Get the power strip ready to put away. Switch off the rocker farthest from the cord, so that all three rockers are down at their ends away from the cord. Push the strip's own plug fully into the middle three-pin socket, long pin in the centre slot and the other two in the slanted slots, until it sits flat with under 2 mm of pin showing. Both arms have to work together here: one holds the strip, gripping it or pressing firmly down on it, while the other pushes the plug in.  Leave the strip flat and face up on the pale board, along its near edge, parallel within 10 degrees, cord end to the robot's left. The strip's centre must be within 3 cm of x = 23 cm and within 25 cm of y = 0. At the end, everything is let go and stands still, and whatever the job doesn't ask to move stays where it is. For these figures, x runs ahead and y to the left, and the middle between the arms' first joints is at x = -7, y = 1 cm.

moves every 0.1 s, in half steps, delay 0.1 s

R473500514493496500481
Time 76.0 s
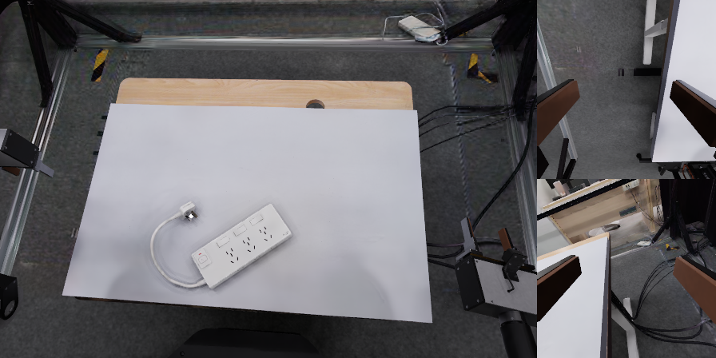C569 R589687293509534594594529480074e575673140 L354689329502600501600498492075e341667265

R444500528486494501481
R421494544482492503493
R402496554476488505500
R395488557476486505500
R390490554476486505500
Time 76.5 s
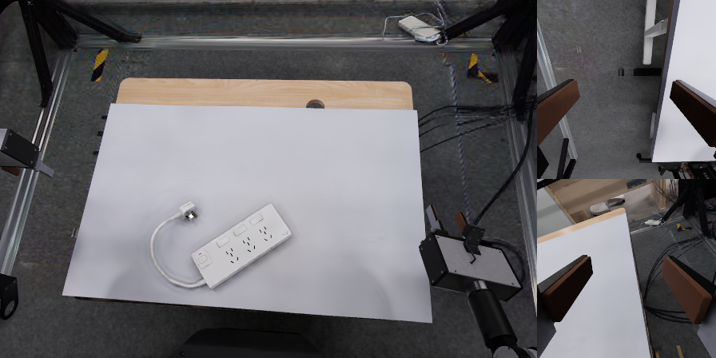C569 R569689302500552586594528483056e561680159 L354689329502600501600498492075e341667265

R385488546476486505500e420510625
R380490535472486504500e432500618
R379492522472486504500
R377492512474486505500
R377494500472484504500e473488591
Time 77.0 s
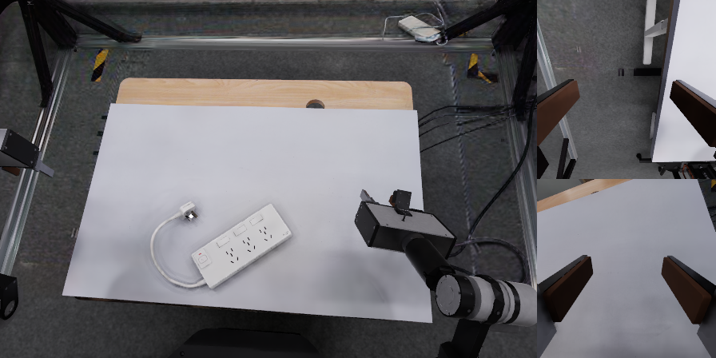C569 R537688310487573567595528488056e542682191 L354689329502600501600498492075e341667265

R377492493472484504500e487488590
R381494493473486503500
R378494491472486504500
R376496490471484506500e472468581
R373496491471484506500e483468585
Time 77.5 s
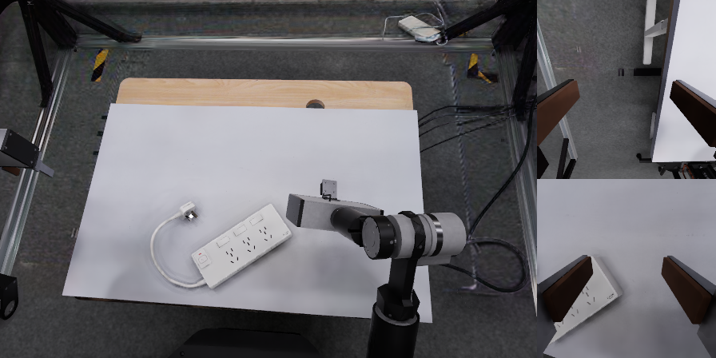C569 R499688306474590536595530494055e530675213 L354689329502600501600498492075e341667265

R391518497476486502500
R398534501478488501500
R424538500483492502500e500484539
R449534500489494503500e523498536
R480520502
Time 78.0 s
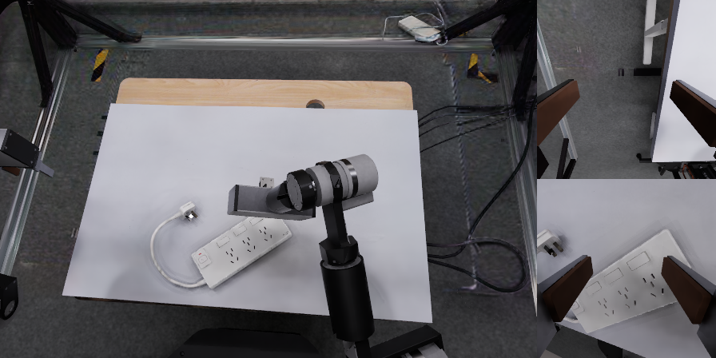C569 R476695305470594517595531498055e527669226 L354689329502600501600498492075e341667265

R497502501
hold
hold
R502512504500500500460
R508524507500500500460
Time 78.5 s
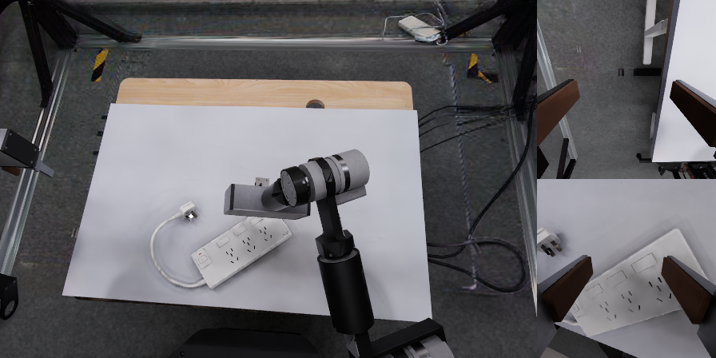C569 R475697306470594516595531498044e529669228 L354689329502600501600498492075e341667265

R512528507500500500467e543514513
R512528507500500500480e551516520
R510524506
R503518502
R500510500e518504508
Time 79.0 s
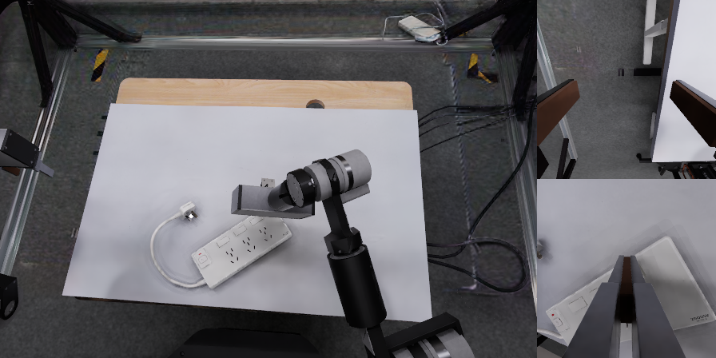C569 R477704308470594516595531498000e536671230 L354689329502600501600498492075e341667265

Re517502510
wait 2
R501500498
R501502498
R500504500
R500504500e528502519
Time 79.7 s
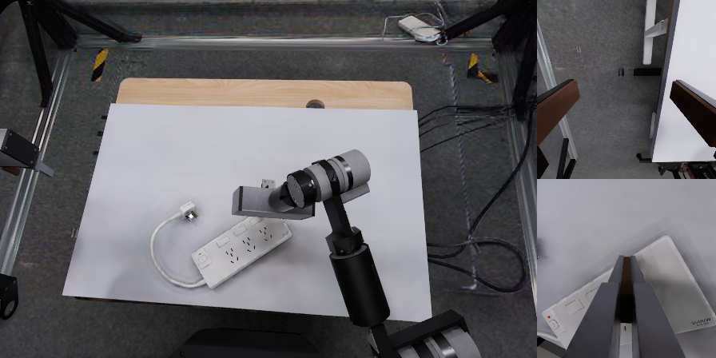C569 R477705308470594516595531498000e538672231 L354689329502600501600498492075e341667265

R501504498e534502522
R505504503
hold
R501502498
R501504498e521500515
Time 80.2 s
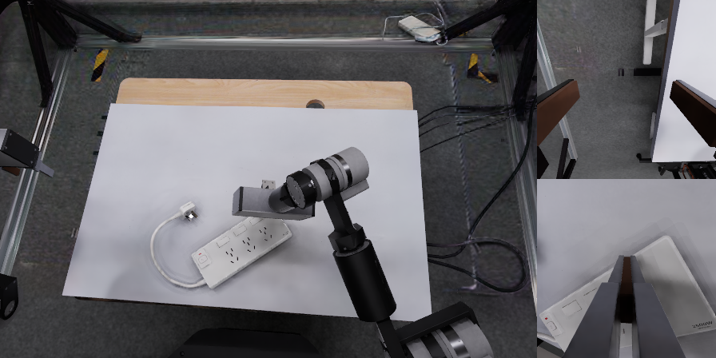C569 R477706307470594516595531498000e543672233 L354689329502600501600498492075e341667265

Re527500518
R503502502
R500502500
R500504500
Re516498512
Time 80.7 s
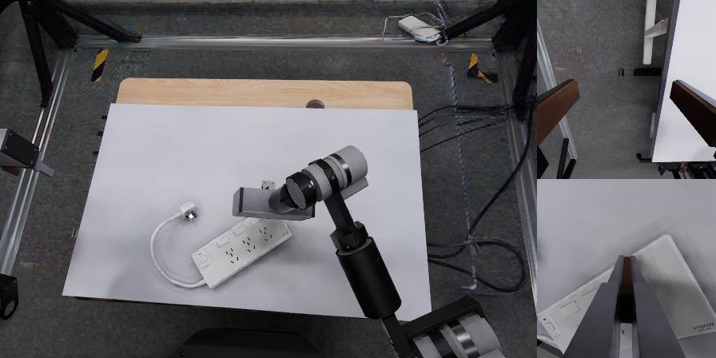C569 R477706307470594516595531498000e546673235 L354689329502600501600498492075e341667265

R500504500e520498514
R502504501
hold
R500504500
R500504500
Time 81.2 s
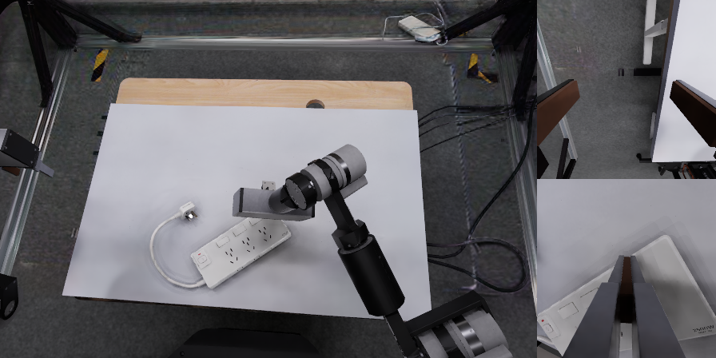C569 R477707307469594516595531498000e548672237 L354689329502600501600498492075e341667265

R500500500
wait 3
R493470500496504502536
R485440498495508504536
R447448499483528513517
R412466500468546523500
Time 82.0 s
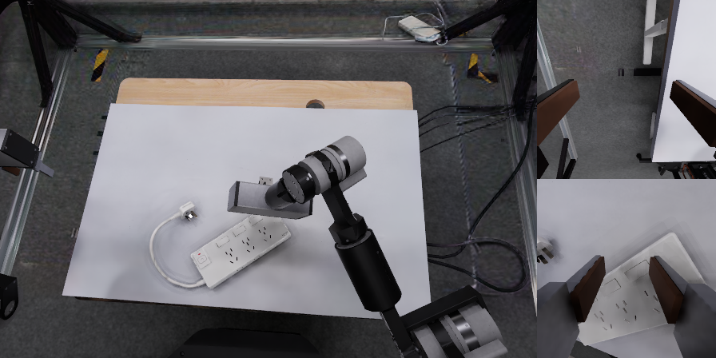C569 R474699307468594514593534489035e544670239 L354689329502600501600498492075e341667265

R403470496464548526500e442468512
R405472496465550524500e456472512
R409490498465550524500
R405508496467548525500
R420514495472540521500
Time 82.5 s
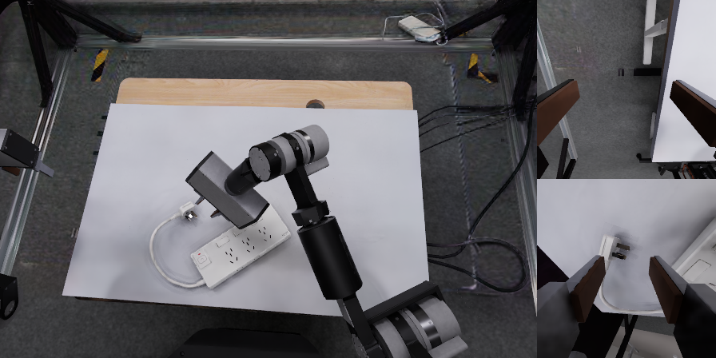C569 R448694307450586504565541436035e528662239 L354689329502600501600498492075e341667265

R434514494476534518500e494498499
R467508497486518508500e511502509
R498504499
hold
hold
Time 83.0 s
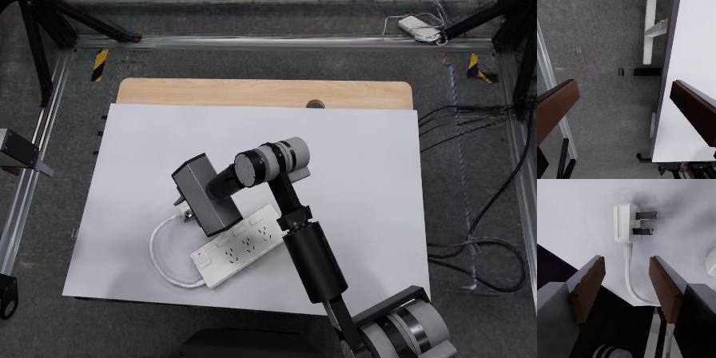C569 R437696306442582502547536420035e525661238 L354689329502600501600498492075e341667265

hold
R488514500501502498500
R478530499504504498500
R474536497502502497500e511502509
R474536497502500497500e517500519
R485530503
R486524501
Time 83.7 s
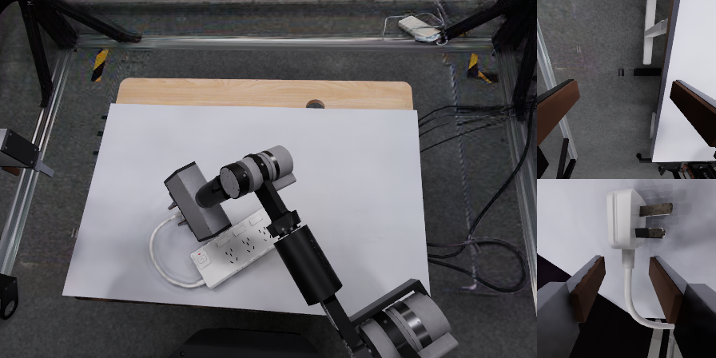C569 R431704306444583505547537420035e525662239 L354689329502600501600498492075e341667265

R491512499
Re508500509
Re510500510
hold
hold
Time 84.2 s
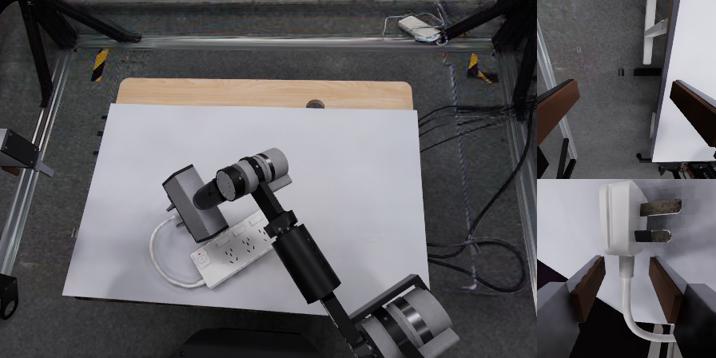C569 R430706306444583505547537420035e526661240 L354689329502600501600498492075e341667265

hold
R500500500500500500465
R500500500500500500465
R500500500498500499488
R500500500500500500490
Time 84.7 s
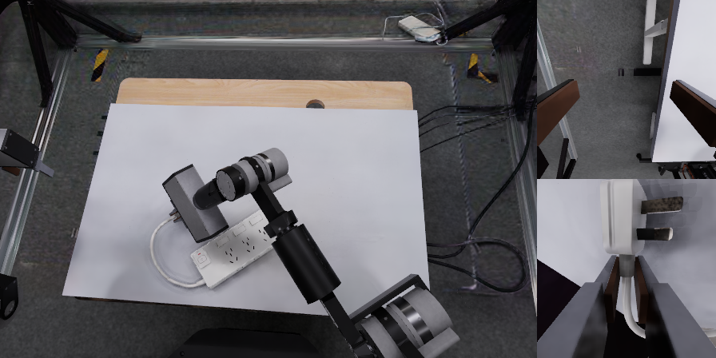C569 R430706306444583505547537420010e526661240 L354689329502600501600498492075e341667265

R500500500500502500490
R500500500498500499490
hold
hold
hold
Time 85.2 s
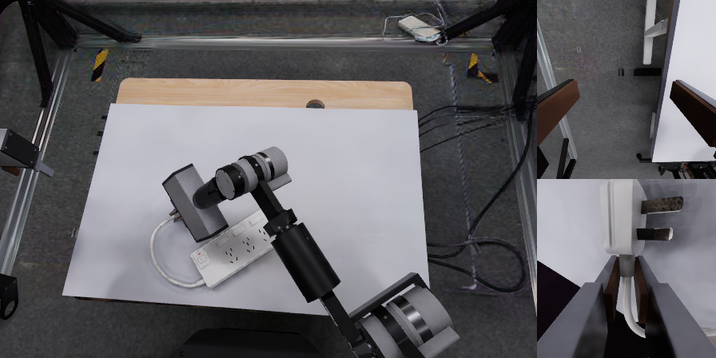C569 R430706306444583505547536420010e526661240 L354689329502600501600498492075e342667265

hold
R509476492510498503490 L531490490498504492479
R519450483518496506490 L563482483496506486479
R523450481527496509490 L589474478495508481492
R524454479534494513490e571550470 L607466472495510474500
R522474478535492511490e581550473 L611464472495510474500
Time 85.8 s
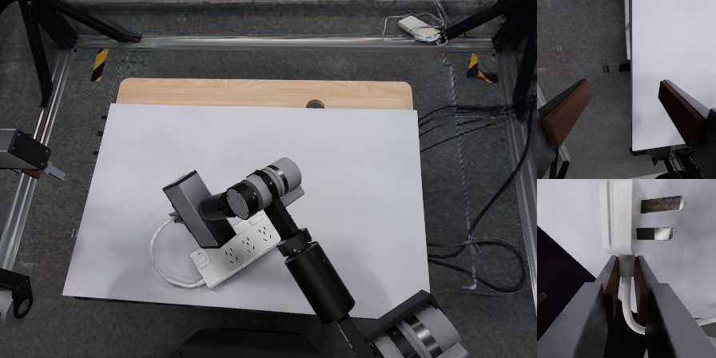C569 R433696303439577517546552428010e533669233 L369684325514599497598486487055e351667266

R524488486538492510490 L612466470493512473500
R520492482539490513490 L615468470493512473500
R521492480539490513490 L613472469493510473500
R521492480538492510490 L615480470494512471500
R520492482538492510490 L618488469494512471500e542502483
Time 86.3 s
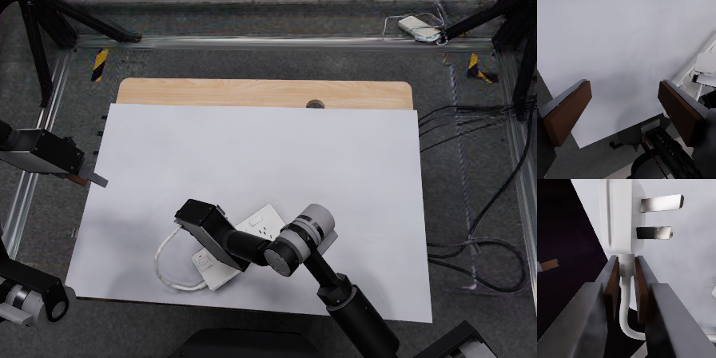C569 R438690299428558538543580458010e552680221 L400676316539591488589460478055e372665265

R522492483537492512490e577522464 L617496466491512472500e525508477
R522492483537492512490 L612504466491514472500
R514500487520494505490 L611506468491512472500
R506508494 L609508468493512473500e510512476
L581520473496508484500e481520482
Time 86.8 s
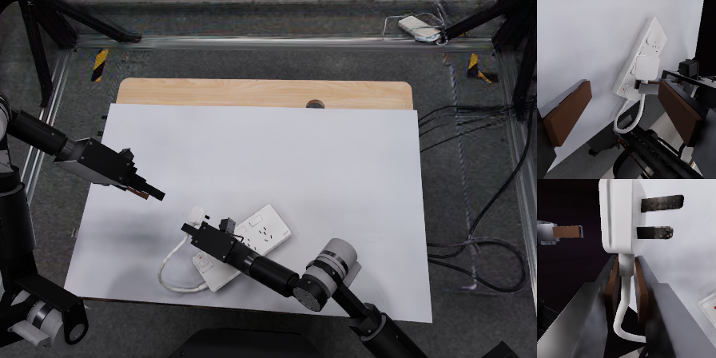C569 R443688295421539547536592485010e568685213 L433675308561576476571435472055e382667258

L548534477496504495500
L523520488
L504504498e488504500
Le486504504
hold
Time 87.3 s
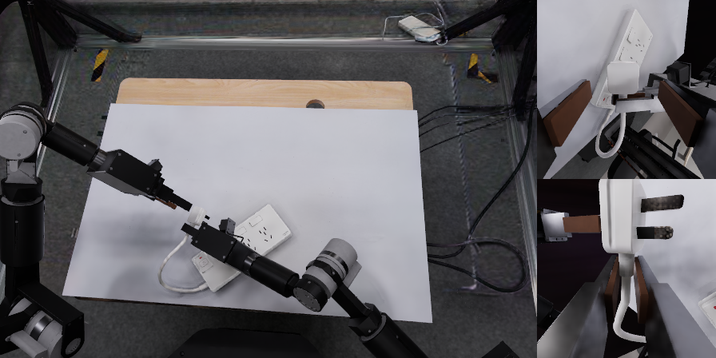C569 R443688295421539547536592485010e568685213 L442680304564572472566430472054e380670255

hold
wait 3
L512518491502500501500
L525538485505500503500
L526538483e463518488
L524532486e451514501
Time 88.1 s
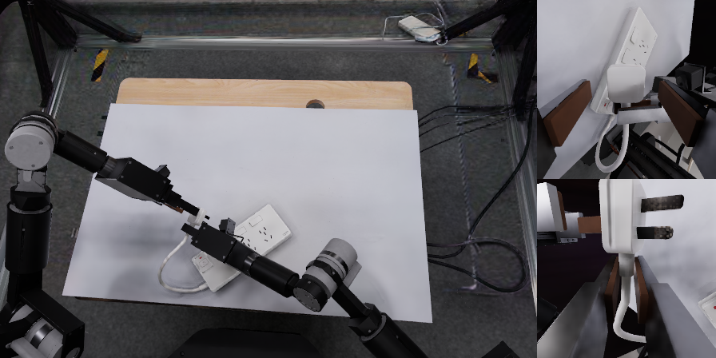C569 R443688295421539547537592485010e568685213 L446684303563573474567432470054e379672252

L507520492
L500504496
hold
hold
L500500500500500500460
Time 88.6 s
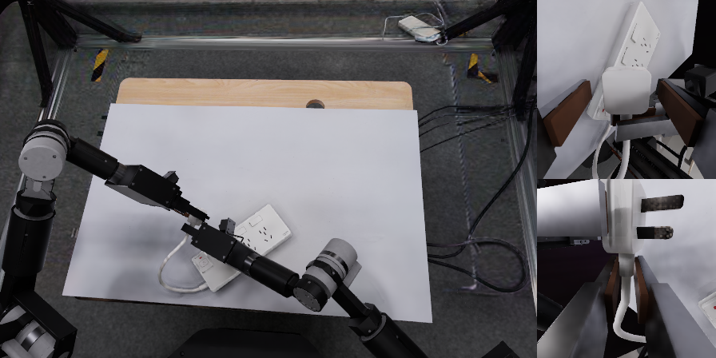C569 R443688295421539547537592485010e568685213 L448688301563573474567432470054e373673252

L500500500500500500460
L500502500500500500467
L500502500500500500468
L500500500500500500468
hold
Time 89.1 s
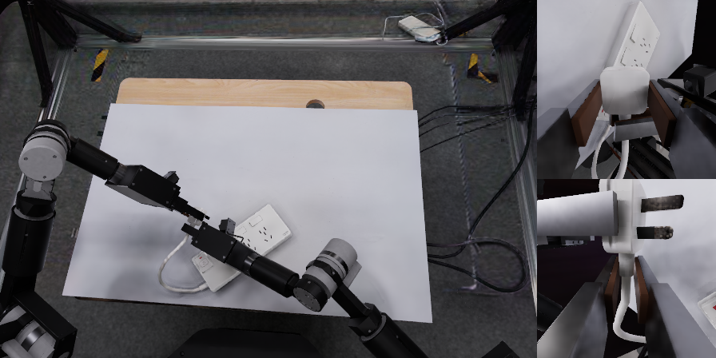C569 R443688295421539547537592485010e568685213 L448688301563573474567432470034e373673252

hold
hold
hold
R499500502500500500538
R499500502500500500538
R500500500500500500521
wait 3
R525488485
R549476471
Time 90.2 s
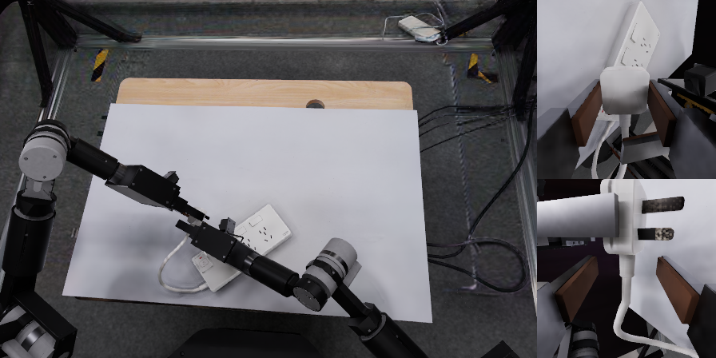C569 R444687294421539547537592485047e571684215 L448688301563573474567432470034e373673252

R562484481518482497500
R569494494535464495500
R566510513544454491500
R558520524548446489500
R557524529550446490500e560450560
